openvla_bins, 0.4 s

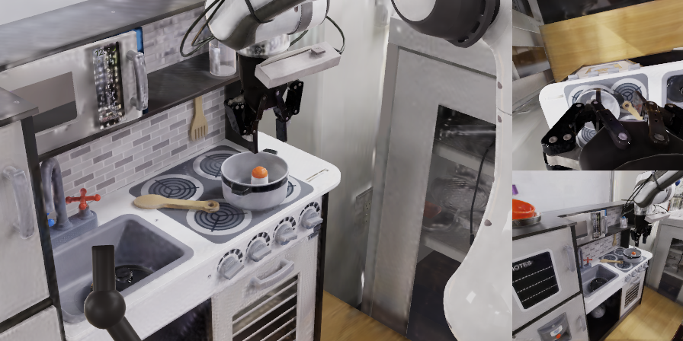R 19 -49 1351, 6 86 51, -82 33 -46, 53. Camera 809, 0 -86 -51

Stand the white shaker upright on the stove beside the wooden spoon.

126 129 162 127 125 133 156
